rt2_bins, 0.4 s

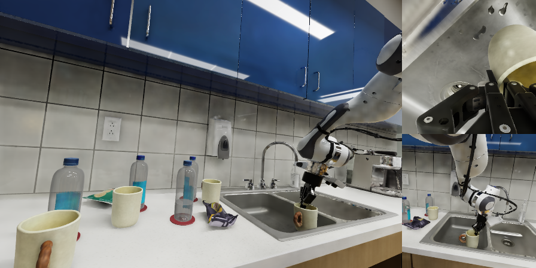R 544 -331 18, 16 20 -97, -76 65 1, 9. Camera 32 441 271, 91 -40 6, -40 -91 8

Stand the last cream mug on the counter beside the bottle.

0 128 128 139 128 128 128 255
